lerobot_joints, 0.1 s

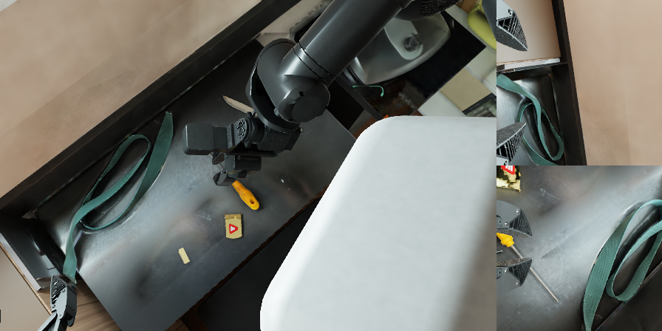R joints 87 -149 -51 -112 -103 19 -29, 362 -22 46, 26 33 -91, 80 -60 0, 27. L joints 19 10 29 -154 -14 75 -55, 373 350 223, 78 -18 -60, -23 -97 0, 92. Camera 166 58 877, 18 -16 -97, -66 -75 0
{"right_j1.pos": 87.3, "right_j2.pos": -148.9, "right_j3.pos": -50.5, "right_j4.pos": -112.4, "right_j5.pos": -103.5, "right_j6.pos": 19.4, "right_j7.pos": -29.3, "right_grip.pos": 30, "left_j1.pos": 19.4, "left_j2.pos": 9.9, "left_j3.pos": 29.2, "left_j4.pos": -153.7, "left_j5.pos": -14.5, "left_j6.pos": 74.9, "left_j7.pos": -54.7, "left_grip.pos": 100}

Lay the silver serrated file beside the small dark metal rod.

{"right_j1.pos": 82.8, "right_j2.pos": -140.0, "right_j3.pos": -48.7, "right_j4.pos": -110.4, "right_j5.pos": -114.6, "right_j6.pos": 24.4, "right_j7.pos": -31.4, "right_grip.pos": 29, "left_j1.pos": 19.4, "left_j2.pos": 9.9, "left_j3.pos": 29.2, "left_j4.pos": -153.7, "left_j5.pos": -14.5, "left_j6.pos": 74.9, "left_j7.pos": -54.7, "left_grip.pos": 100}
